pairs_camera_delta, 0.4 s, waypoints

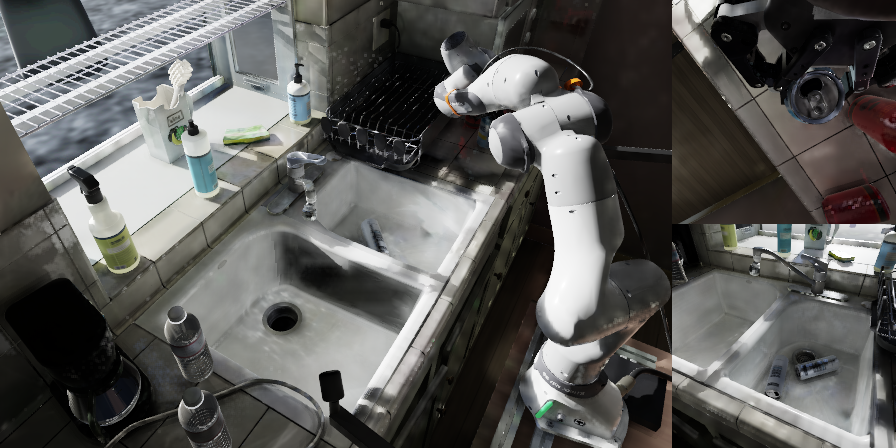R 482 -324 1518, 53 43 73, -43 -60 67, 60. Camera 907, -2 -73 -68

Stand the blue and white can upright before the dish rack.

position x=-1 y=+0 z=-3 rotation rx=+0.1 ry=-0.2 rz=+0.5 grip=+27
